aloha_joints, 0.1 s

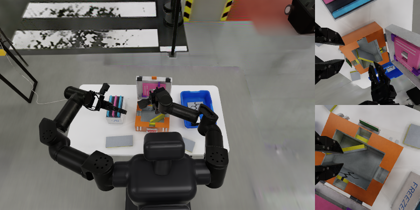R joints -65 -15 76 -87 31 44 89, 487 -1 153, 7 3 -100, 92 39 8, 24. L joints -73 63 -68 -87 86 71 -35, 441 216 228, 2 -70 -71, -48 -63 61, 35. Camera -129 30 1339, 49 -3 -87, -3 -100 2
[-1.269, 1.094, -1.182, -1.525, 1.495, 1.246, -0.606, 0.34, -1.138, -0.266, 1.323, -1.523, 0.547, 0.769, 1.558, 0.23]

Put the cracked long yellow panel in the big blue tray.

[-1.269, 1.094, -1.182, -1.525, 1.495, 1.246, -0.606, 0.33, -1.081, -0.251, 1.219, -1.441, 0.394, 0.860, 1.398, 0.23]
